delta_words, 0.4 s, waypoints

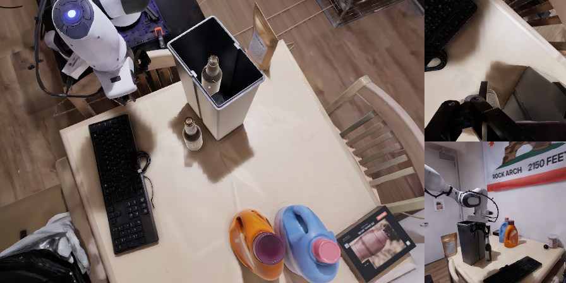R -206 757 367, 6 99 11, 48 -13 87, 74. Camera 1023, -1 96 27, 100 1 0

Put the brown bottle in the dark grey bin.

R right 53 up 3 near 39 tipnear 3 ccw 20 tipright 6 close 1
